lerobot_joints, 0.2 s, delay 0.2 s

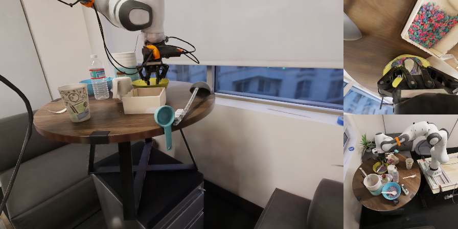R joints 9 19 -21 -96 21 116 -78, 661 -62 58, 10 21 -97, -86 50 2, 36. Camera 95 -598 223, 73 57 -37, 60 -80 -6
{"j1.pos": 8.5, "j2.pos": 19.2, "j3.pos": -20.6, "j4.pos": -96.4, "j5.pos": 20.6, "j6.pos": 115.9, "j7.pos": -78.2, "grip.pos": 41}

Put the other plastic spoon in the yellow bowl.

{"j1.pos": 8.5, "j2.pos": 19.5, "j3.pos": -20.3, "j4.pos": -97.1, "j5.pos": 21.1, "j6.pos": 117.9, "j7.pos": -79.0, "grip.pos": 0}
